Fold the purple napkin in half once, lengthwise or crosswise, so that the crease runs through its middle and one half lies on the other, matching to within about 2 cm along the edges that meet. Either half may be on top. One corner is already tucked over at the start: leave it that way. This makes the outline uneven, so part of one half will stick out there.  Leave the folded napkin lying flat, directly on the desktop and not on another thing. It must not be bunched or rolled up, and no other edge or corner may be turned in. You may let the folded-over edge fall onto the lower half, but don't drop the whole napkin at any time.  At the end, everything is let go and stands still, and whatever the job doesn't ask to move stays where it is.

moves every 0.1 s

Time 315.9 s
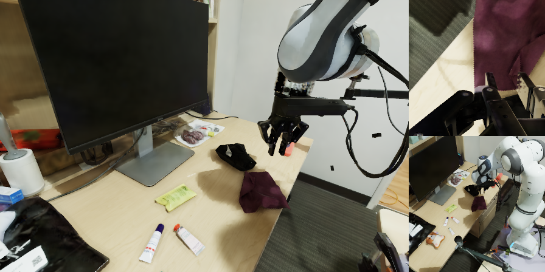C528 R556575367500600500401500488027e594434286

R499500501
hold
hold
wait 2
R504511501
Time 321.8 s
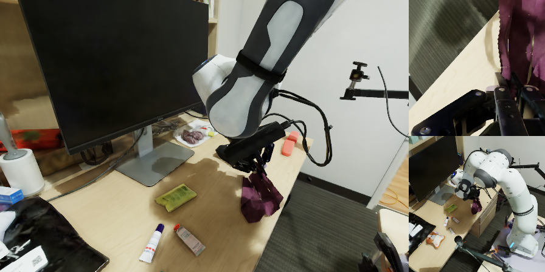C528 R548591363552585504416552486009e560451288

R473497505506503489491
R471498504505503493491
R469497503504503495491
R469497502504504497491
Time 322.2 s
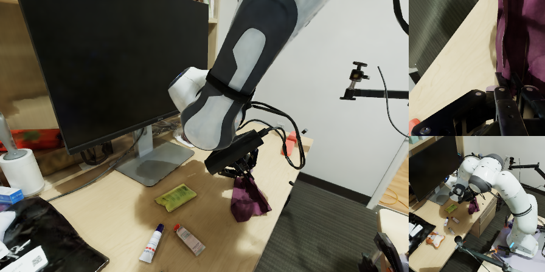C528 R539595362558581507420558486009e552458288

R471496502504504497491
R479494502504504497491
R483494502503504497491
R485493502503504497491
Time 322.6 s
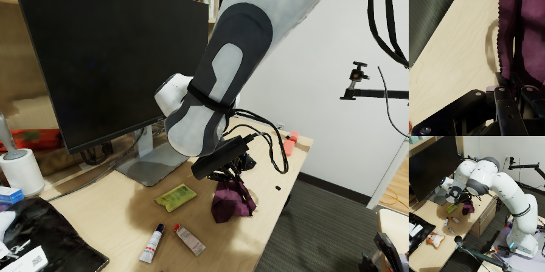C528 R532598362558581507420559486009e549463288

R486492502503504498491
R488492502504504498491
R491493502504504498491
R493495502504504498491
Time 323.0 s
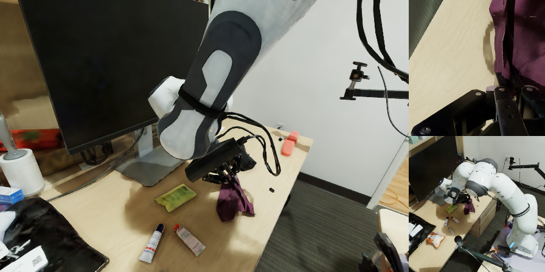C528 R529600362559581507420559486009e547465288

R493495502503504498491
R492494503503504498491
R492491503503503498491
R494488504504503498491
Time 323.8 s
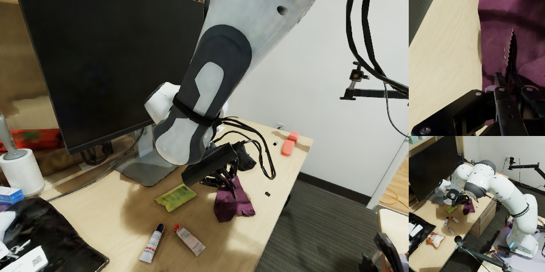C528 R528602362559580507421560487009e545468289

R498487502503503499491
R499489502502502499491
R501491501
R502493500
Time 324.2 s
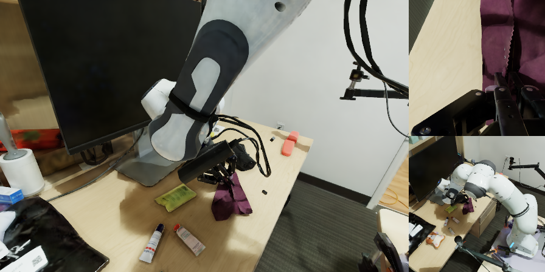C528 R526600362560580506421560491009e545468289

R503495500
R503496500
R503497500
R502497499
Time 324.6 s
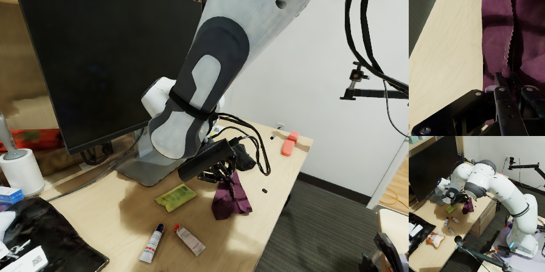C528 R527600363560580507421560491009e545467289

R502498499
R502499498
R502500498
R502501498
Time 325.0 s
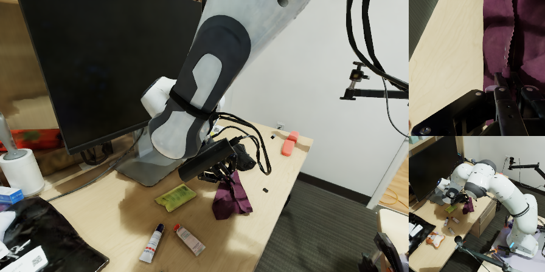C528 R527599362560579507421561491009e546467288

hold
hold
hold
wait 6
R502491502
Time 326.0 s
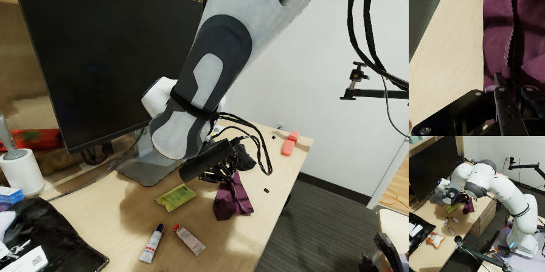C528 R527599362560579507421561490009e546466288

R505481502
R516473502
R527469502
R538474501499500499491
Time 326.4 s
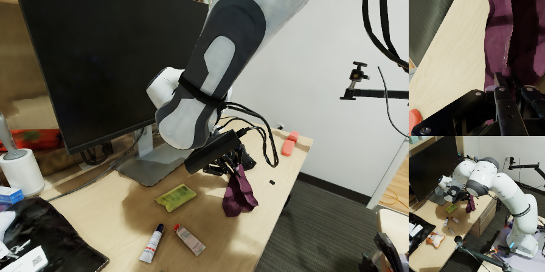C528 R532593364561579508421561492009e549462287

R542481500
R539488499
R533492499498498499491
R526493499
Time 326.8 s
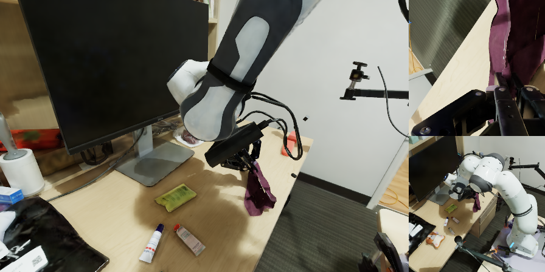C528 R544589365562578508422563493009e554456287

R520493500
R515494500498498499491
R512494501
R507495501
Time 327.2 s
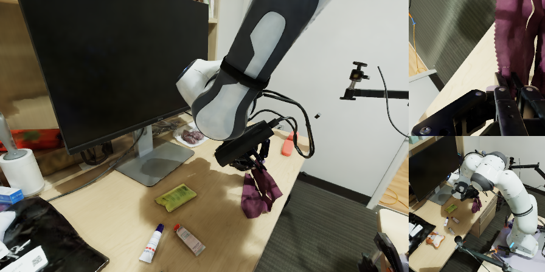C528 R548587364563577507423564493009e556454287

R507491502
R507486503499498499491
R505487503
R503490501
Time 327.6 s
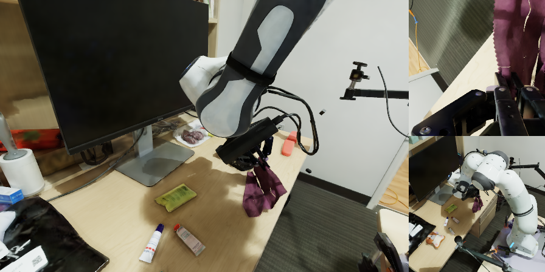C528 R550586365564577508424564493009e557452286

R502493500
R501495500
R501496500
R501496501
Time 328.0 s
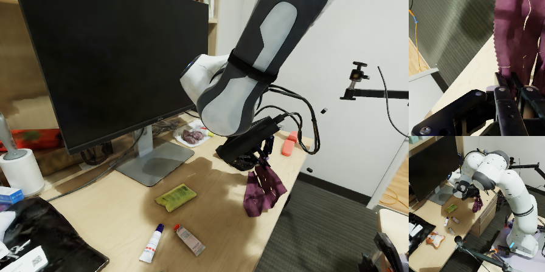C528 R551585365563577508423564493009e558452286

R501496501
R501496501
R501497500
R500498500
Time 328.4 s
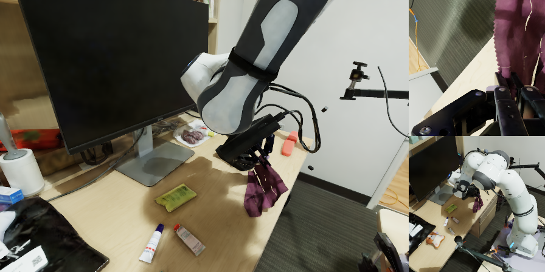C528 R551584365564577508424564491009e558452286

hold
hold
hold
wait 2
R483513499501500494491
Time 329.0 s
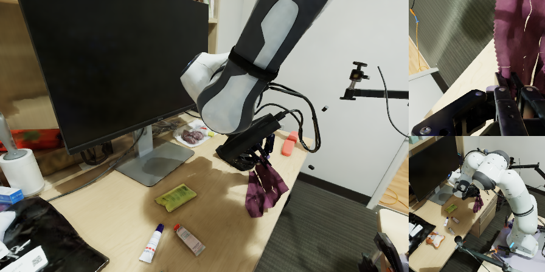C528 R551584365564576508424565491009e557452286

R466526497501500488491
R450540496502500488491
R441553496502501491491
R445551497502502499491
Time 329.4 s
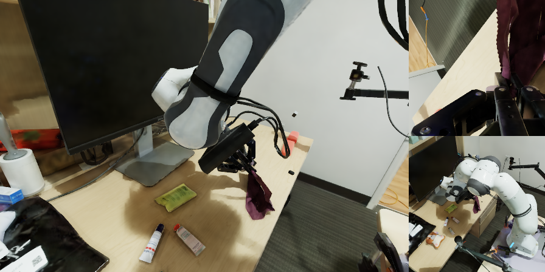C528 R538590362570571509430570488009e549461286

R453543500501503505491
R464529502501504509491
R471519503500504512491
R479514503500504511491
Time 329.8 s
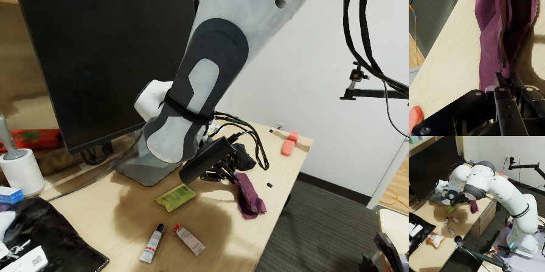C528 R528596362566574510427567489009e544468286

R487513502500504508491
R493512500499503506491
R494512499499503505491
R494512498499503505491
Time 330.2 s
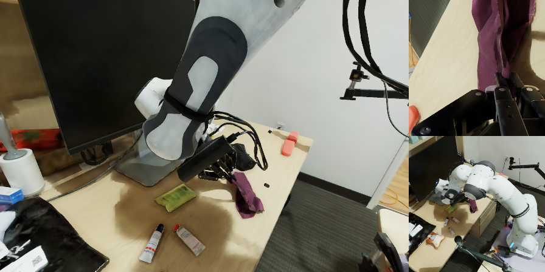C528 R527596362565576509425566489009e544468287

R494512498499503505491
R496510499499502504491
R498506500500502503491
R499503500
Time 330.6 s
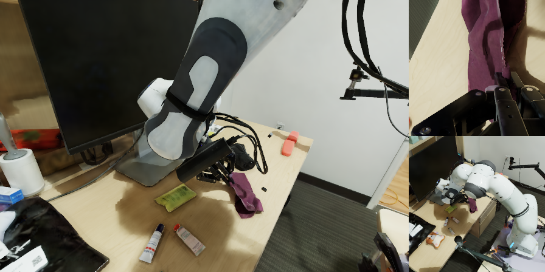C528 R526599362562578507422562490009e545468289

hold
hold
hold
hold
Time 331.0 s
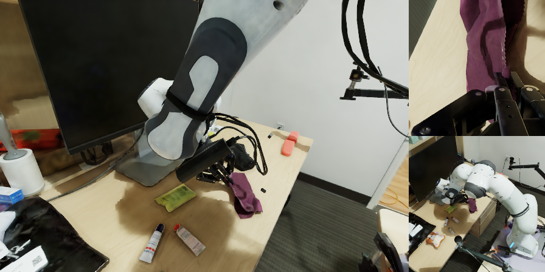C528 R526599362561579507422561491009e545468289

hold
hold
hold
R501500500500499499521
R501500500500499499521
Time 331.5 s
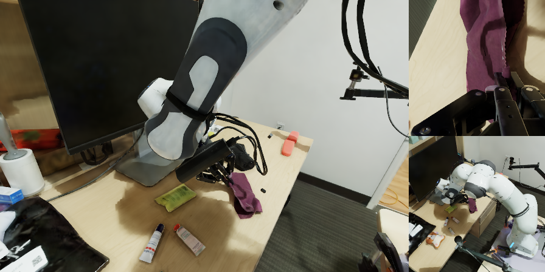C528 R526599362561579507422561491010e545468289

R501500500500499499521
R501500500500499499518
R501500500500499499509
hold
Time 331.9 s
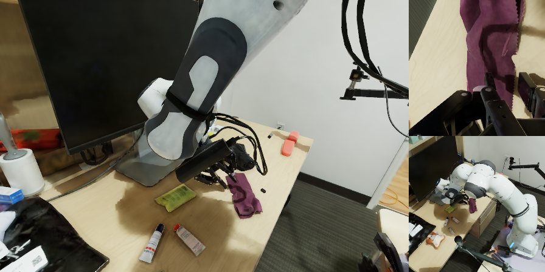C528 R526599362561579507422561491029e545468289

hold
hold
hold
R502500501
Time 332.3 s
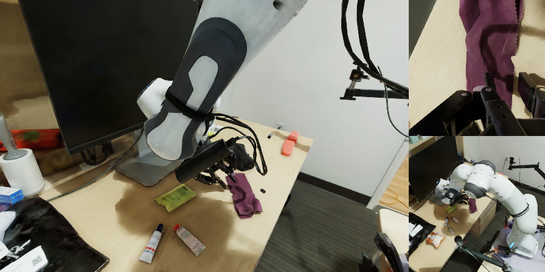C528 R525599362561579507422561491029e545468289

R502500501
R502499501
R497492500500500504500
R491485499499500509500
R487471498498500518500
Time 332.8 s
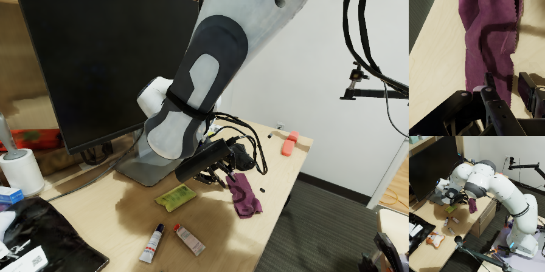C528 R525599362560579508421561490029e545467289

R486458495497500524500
R492448491495501529500
R499443488493501531500
R507442487493501532500
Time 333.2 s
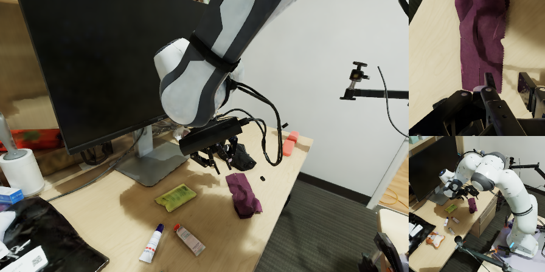C528 R520586363538592507409539489029e558453287

R512444485493500532500
R516446484494500532500
R518448483494500532500
R513462484496500524500
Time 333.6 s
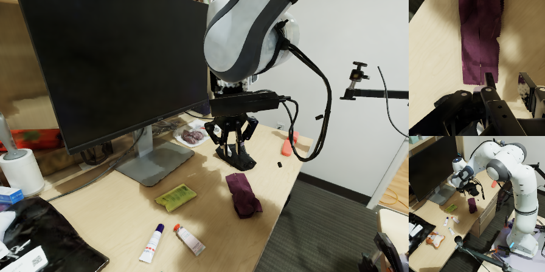C528 R525572362511599501401511489029e576439284

R508475487498500516500
R501487490499499509500
R496495492500499506500
R494498496500500505500
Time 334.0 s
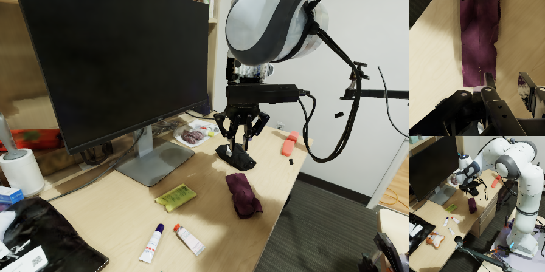C528 R527568359504600500401504488029e585435282

R495498499500500504500
R498497501500500503500
R500496502
R501496501
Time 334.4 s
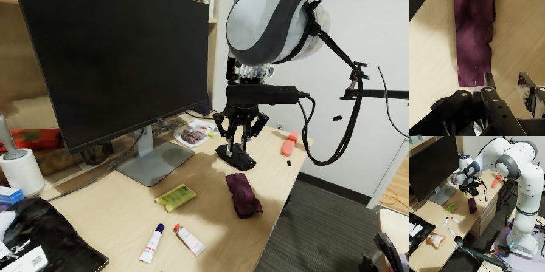C528 R526568359501600500401501488029e585435282

R500497500
hold
hold
hold
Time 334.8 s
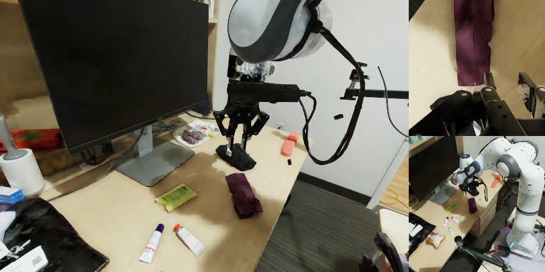C528 R526567359500600500401500488029e586434281

hold
hold
hold
hold
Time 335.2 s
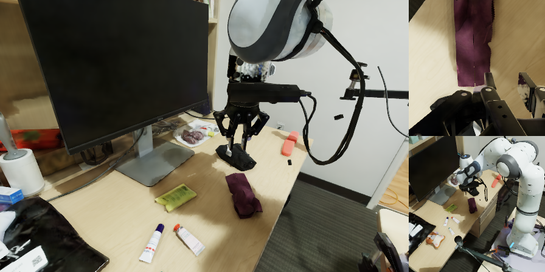C528 R526567359500600500401500488029e586434281

hold
hold
hold
hold
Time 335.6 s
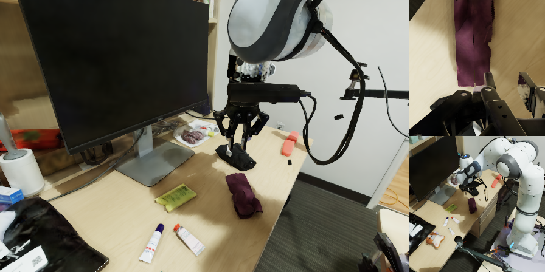C528 R526567359500600500401500488029e586434281

hold
hold
hold
hold
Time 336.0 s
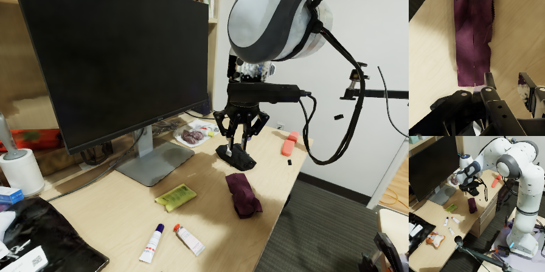C528 R526567359500600500401500488029e586434281

done
